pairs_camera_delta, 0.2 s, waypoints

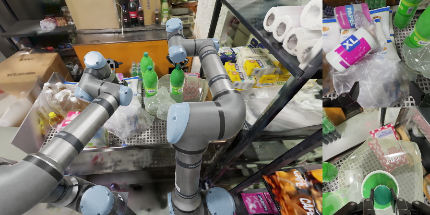R 108 -256 989, 16 38 91, 90 32 -29, 31. L -256 -103 906, 2 27 96, 100 0 -2, 87. Camera 940, -2 -65 -76

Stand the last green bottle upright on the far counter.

R: position x=-3 y=-1 z=+6 rotation rx=+0.2 ry=+0.0 rz=+0.0 grip=-31 | L: position x=+0 y=+0 z=+0 rotation rx=+0.0 ry=+0.0 rz=+0.0 grip=+1
